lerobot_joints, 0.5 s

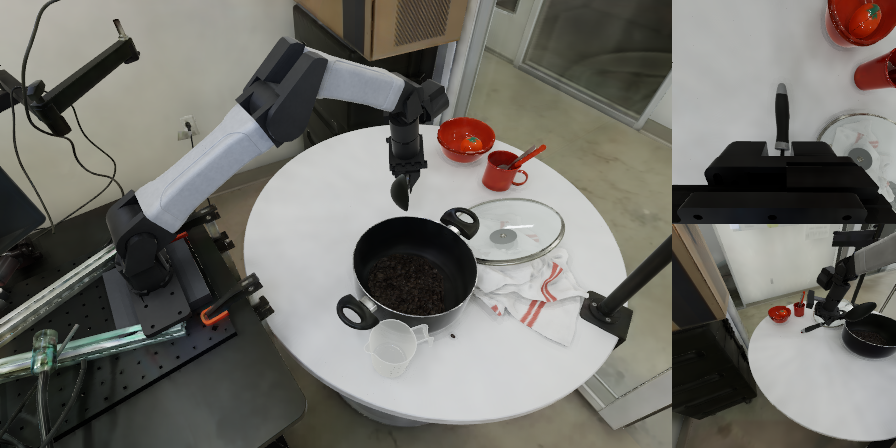R joints 1 156 130 -47 -5 -50, 551 -4 118, 28 10 -96, 77 -62 16, 4. Camera 83 -450 697, 35 57 -74, 84 -54 -3
{"j1.pos": 1.4, "j2.pos": 156.5, "j3.pos": 129.8, "j4.pos": -46.8, "j5.pos": -5.3, "j6.pos": -50.1, "grip.pos": 5}

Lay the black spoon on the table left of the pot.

{"j1.pos": 9.7, "j2.pos": 147.2, "j3.pos": 111.5, "j4.pos": -16.7, "j5.pos": 0.3, "j6.pos": -51.1, "grip.pos": 0}
